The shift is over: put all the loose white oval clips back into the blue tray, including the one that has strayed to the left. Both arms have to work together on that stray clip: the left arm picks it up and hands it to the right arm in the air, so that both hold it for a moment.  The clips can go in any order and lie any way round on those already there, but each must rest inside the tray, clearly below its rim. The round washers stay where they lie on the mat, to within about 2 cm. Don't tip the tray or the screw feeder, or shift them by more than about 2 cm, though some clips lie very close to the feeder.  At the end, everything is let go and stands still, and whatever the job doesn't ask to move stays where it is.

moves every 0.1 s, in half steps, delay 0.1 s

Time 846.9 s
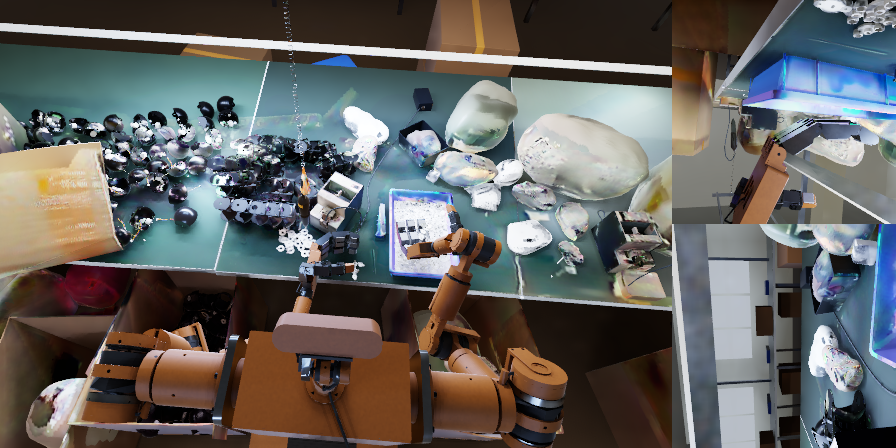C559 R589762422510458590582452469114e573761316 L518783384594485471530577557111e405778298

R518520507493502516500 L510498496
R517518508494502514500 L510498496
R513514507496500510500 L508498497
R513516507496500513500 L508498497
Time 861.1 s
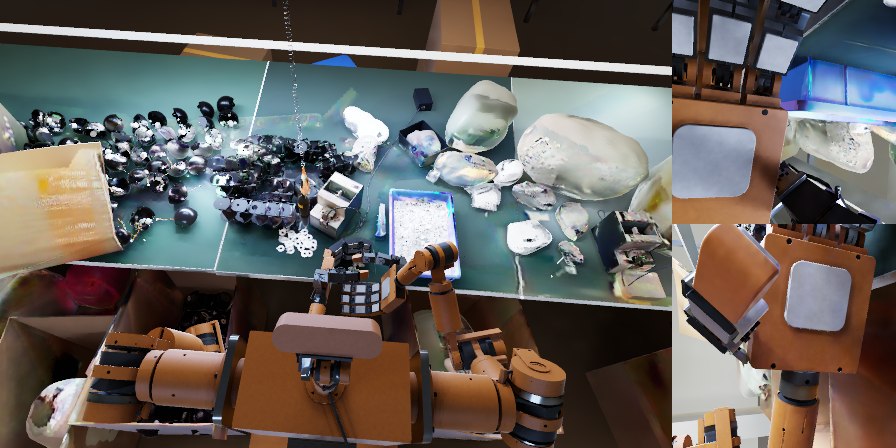C559 R520789379408469525539444573114e594772308 L529787379594485471530577556111e415776300

R500500506 L501504499
R500500506 L501502499
L501502499
R500500503 L501502501
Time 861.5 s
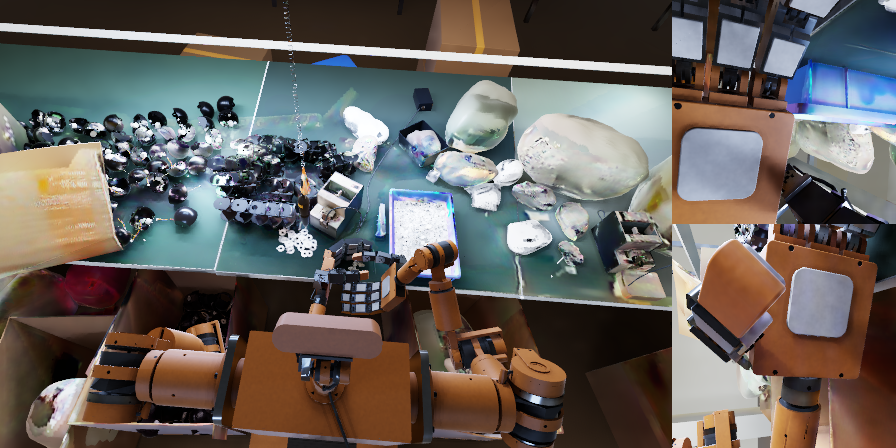C559 R520790380408469525539444573114e594772309 L529787379594485471530577556111e415776300

R501502504 L501502501e500498511
R500502506 L501504499e499498510
R499500504
L501504499
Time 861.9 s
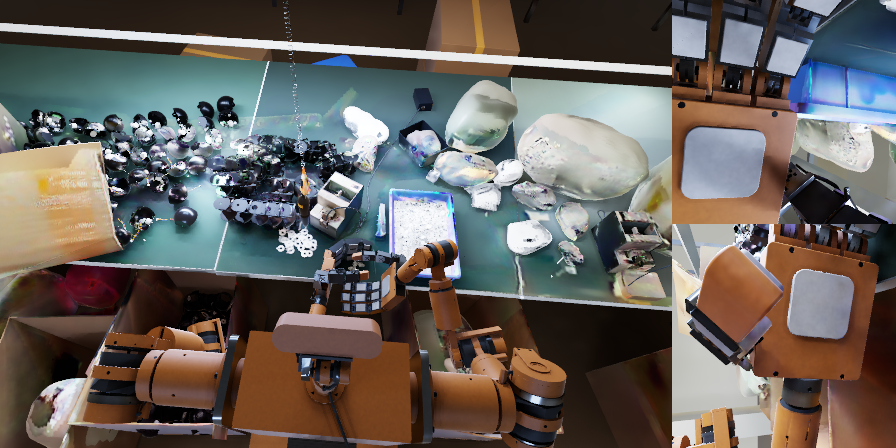C559 R520790381408470524538444573114e594771309 L530787379594484471531577557111e415776301

L501504499
L500506497
L499506499
hold
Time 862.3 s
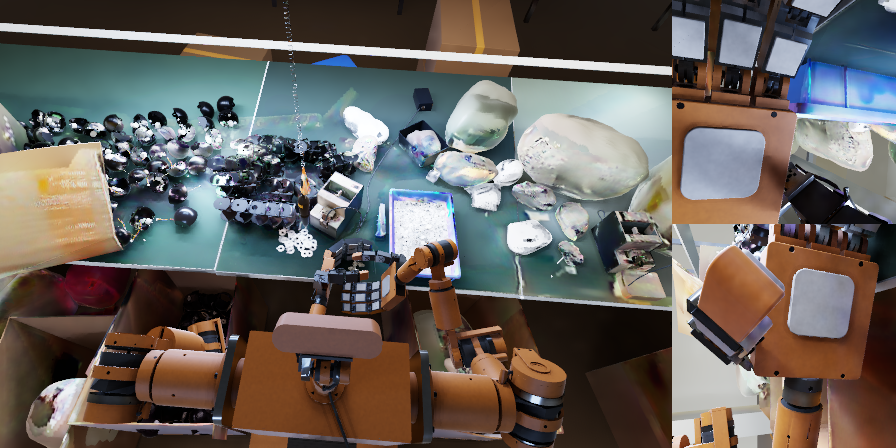C559 R520790381408470524538444573114e594771309 L529787379594484471531576557111e416776301

hold
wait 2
R501500501 L500502489
R501500504 L499502476503502500500
L499502482
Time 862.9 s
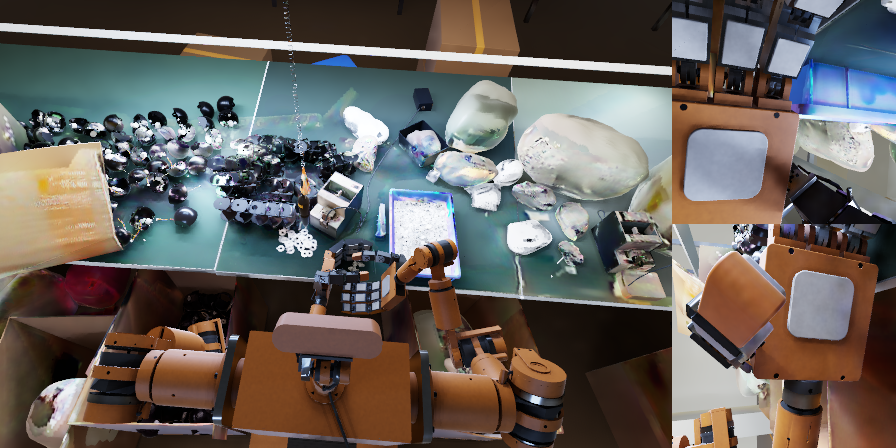C559 R520790381408470524538444574114e594771309 L530788378594485470531576557111e416776301

L499502482
L496500476
L496500473500502500500
L497500475
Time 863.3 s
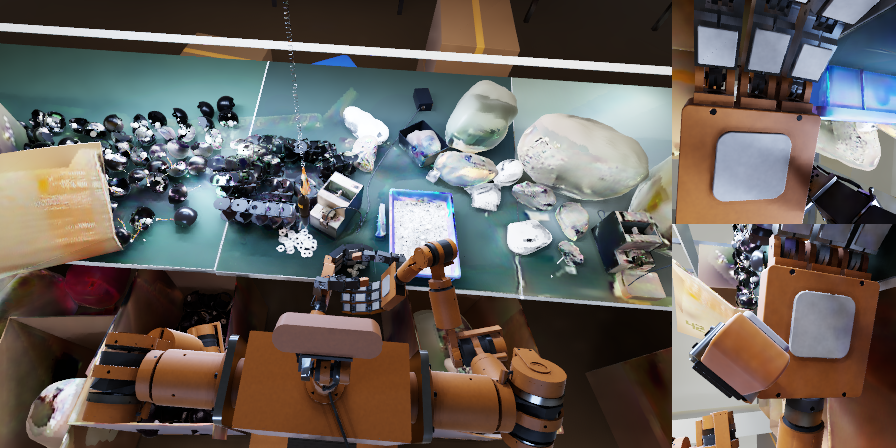C559 R520790381408470524538444574114e594771309 L529788373594485469531575558111e414777299

L497500475
L497500475500502500500
L497500475
R500502500 L496500476500502500500
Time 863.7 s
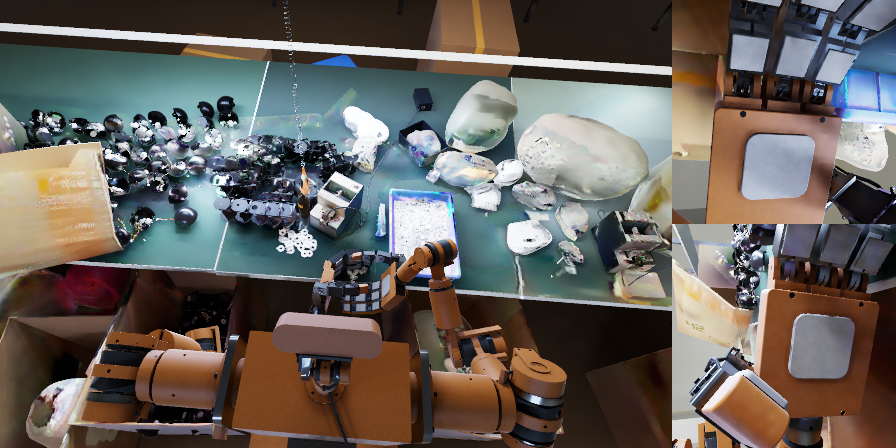C559 R520790381408470524538444574114e594771309 L529788367594485468532575557111e412777296

L497500486
R501502501 L497500486
R501504501 L497498483501502499500
L497500483
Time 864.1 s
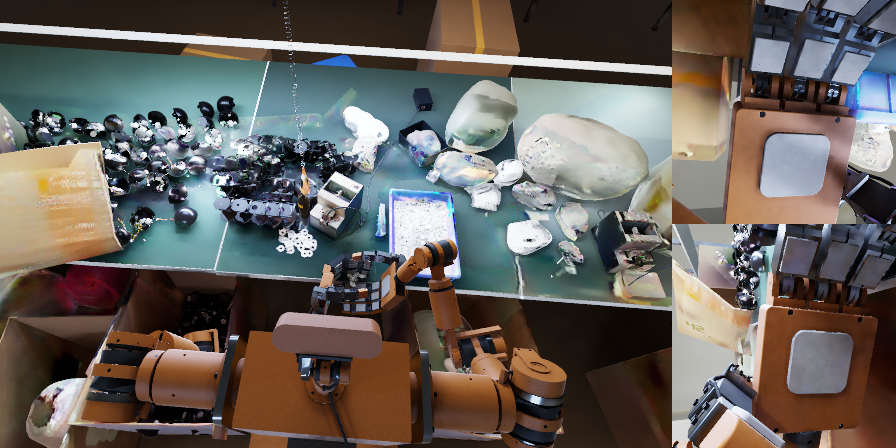C559 R520791381408470524538444574114e594771309 L528788363593485467533575557111e411778294

R499502501 L499500484
R500502500 L499500484
R500502500 L499500487500502500500
R501504501 L499500490
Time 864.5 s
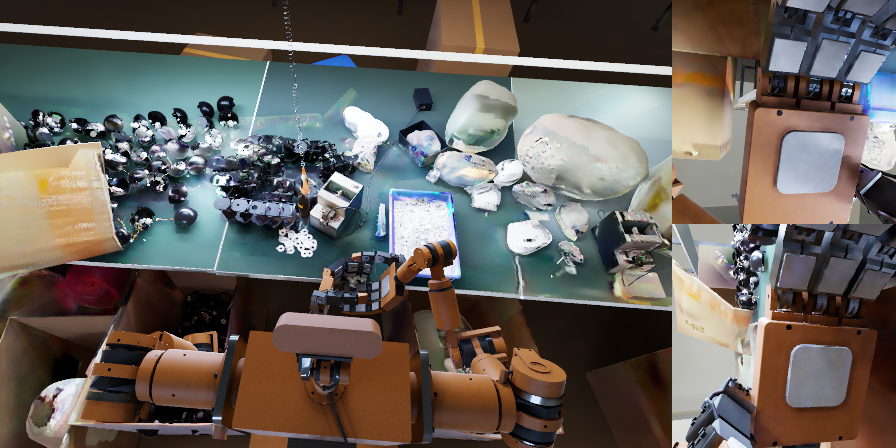C559 R520791381408470524538444574114e594771309 L528788360593485466533575557111e410778293

L499498490
L499498490
R500502500 L499500490
L497500492
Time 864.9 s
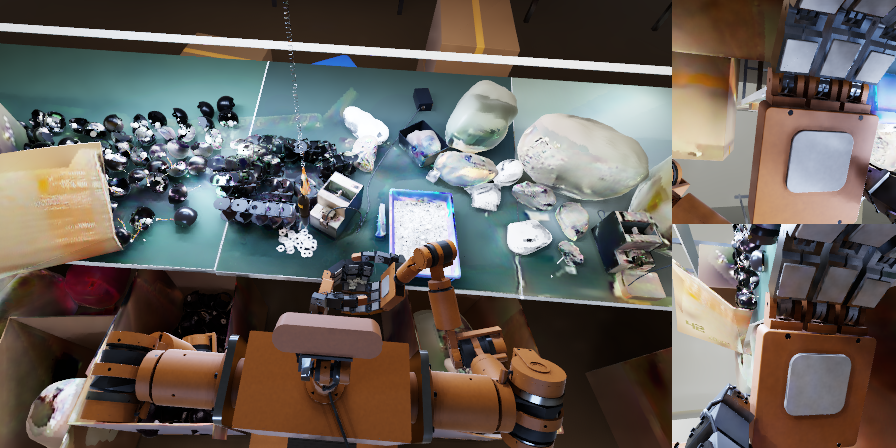C559 R520791381408470524538444574114e594772309 L528788358593485465533575557111e409778292

L499500493
R500502500 L499500493500502500500
L500500494
L499500496
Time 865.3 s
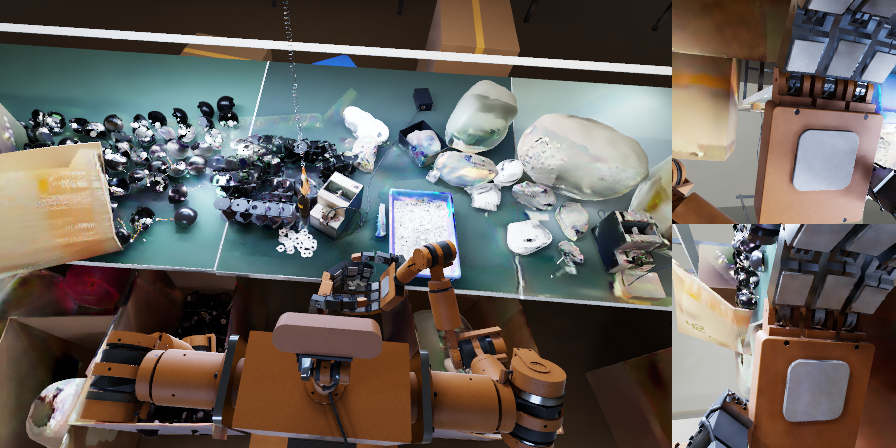C559 R520792381408469524538444574114e594772309 L527788357592485465534575557111e408779291

L499500496
L500500494
L500498494
L499498496
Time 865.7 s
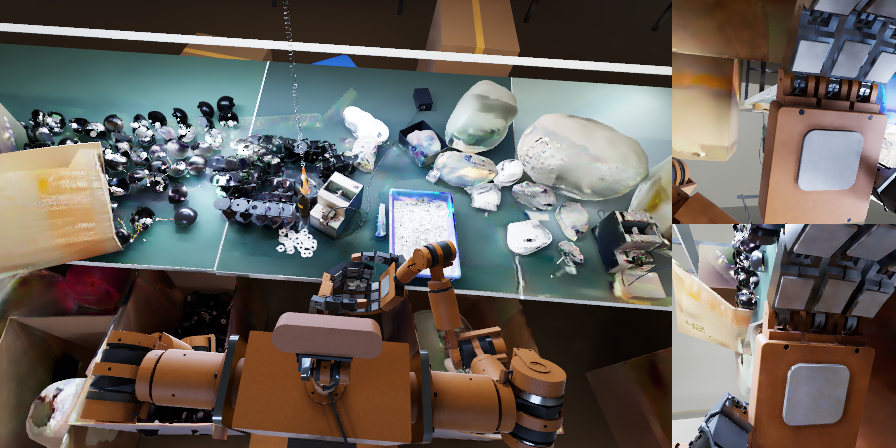C559 R520792381408469524538444574114e594772309 L528788355592485465534575557111e408779291

L499500496
L499500496
L499500496
L499500496
